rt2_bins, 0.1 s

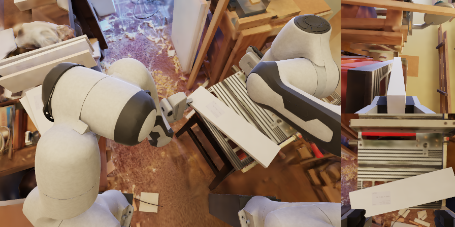R 400 -214 265, -1 0 -100, -84 -55 1, 77. L 457 -9 30, 53 -84 -10, 11 -5 99, 15. Camera 72 62 852, 37 2 -93, 4 -100 0

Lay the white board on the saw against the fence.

0 128 128 128 128 128 128 0 128 128 128 128 128 128 255
